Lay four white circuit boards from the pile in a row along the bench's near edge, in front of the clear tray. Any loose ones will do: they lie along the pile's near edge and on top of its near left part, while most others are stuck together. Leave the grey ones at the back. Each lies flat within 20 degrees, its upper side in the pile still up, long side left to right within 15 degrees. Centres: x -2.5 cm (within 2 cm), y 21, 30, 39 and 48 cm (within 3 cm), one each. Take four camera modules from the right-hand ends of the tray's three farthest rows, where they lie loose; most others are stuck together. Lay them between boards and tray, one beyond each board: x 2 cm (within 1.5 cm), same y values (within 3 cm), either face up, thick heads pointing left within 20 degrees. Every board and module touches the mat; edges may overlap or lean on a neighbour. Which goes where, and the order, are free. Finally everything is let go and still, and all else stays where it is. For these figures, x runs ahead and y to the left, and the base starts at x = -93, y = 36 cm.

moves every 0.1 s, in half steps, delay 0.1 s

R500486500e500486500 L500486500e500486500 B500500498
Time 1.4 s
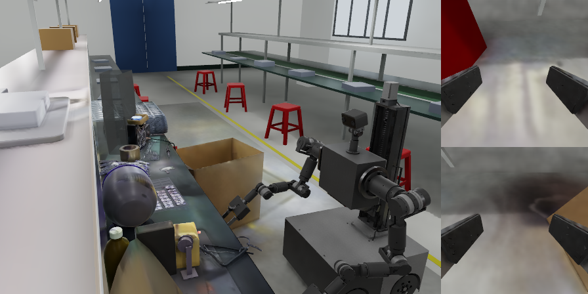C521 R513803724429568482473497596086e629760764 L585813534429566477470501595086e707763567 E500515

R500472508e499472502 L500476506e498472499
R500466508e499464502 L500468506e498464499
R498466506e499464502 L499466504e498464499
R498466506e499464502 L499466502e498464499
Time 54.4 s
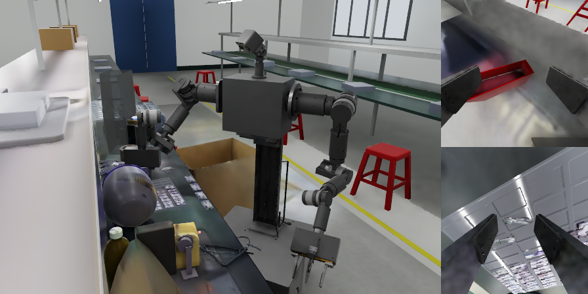C521 R416681615500600499600500495046e419644669 L575713486464566434412501548086e639664594 E457549

hold
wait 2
R499508497
R497514495500502500500
R499512497
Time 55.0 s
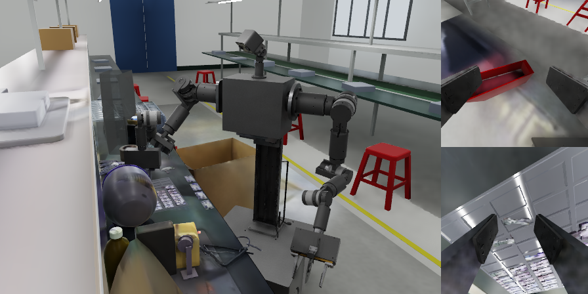C521 R416683614500600499600500494046e420644670 L575713486464566434412501548086e639664594 E457549

R501510498
R501508498
R501506498
R501504498
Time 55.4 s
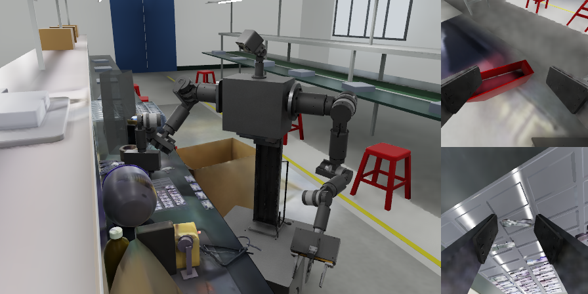C521 R416685614500600499600500494046e420645670 L575713486464566434412501548086e639664594 E457549

hold
R500502500500500500483
R500502500500500500483
R499500502500500500494
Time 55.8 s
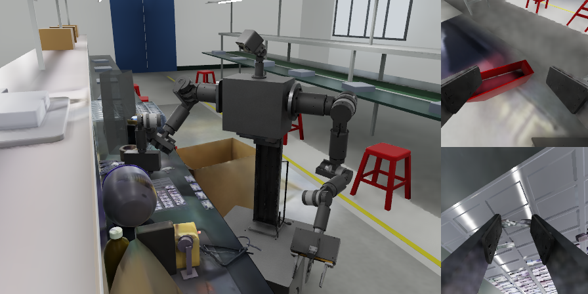C521 R416685614500600499600500494036e420645670 L575713486464566434412501548086e639664594 E457549

R500498500500500500494
R500494500500500500494
R500490500500500500504
R500478500
R500466500
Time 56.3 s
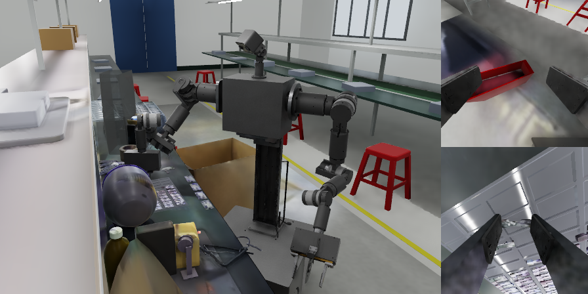C521 R416684614500600499600500494036e420645670 L575713486464566434412501548086e639664594 E457549

R500478500
R500494500
hold
hold
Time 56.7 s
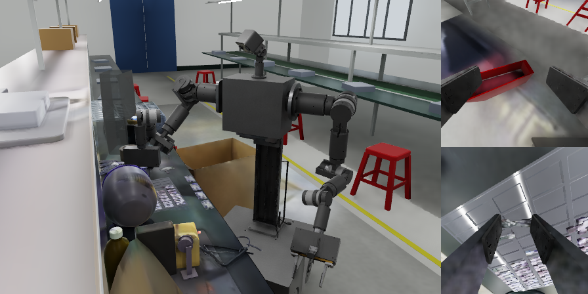C521 R416680614500600499600500494036e419643668 L575713486464566434412501548086e639664594 E457549

R508500503501490498500
R515500507501478496500
R527500513501462496500
R539498517502448494500
R548498520504438493500
